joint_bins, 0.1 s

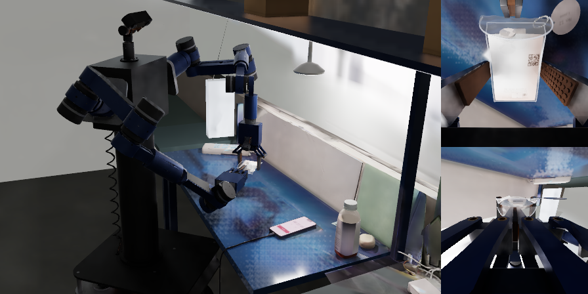R joints -31 53 -71 29 -53 -139, 430 -34 129, 5 100 -2, -100 5 1, 0. L joints -12 85 -63 -106 80 20, 430 34 109, 0 0 -100, -100 5 0, 68. Camera 935 -1677 843, -32 88 -34, 94 34 0

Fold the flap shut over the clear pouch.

129 130 129 128 130 128 0 128 128 128 128 128 128 93
